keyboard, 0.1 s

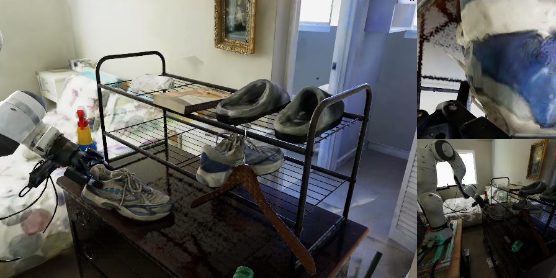R -295 471 846, 82 57 -6, 7 -1 100, 81. Camera 576, 0 38 92, 100 0 0

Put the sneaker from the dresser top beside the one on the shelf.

> a3 r24 s4 q2 j1 x41
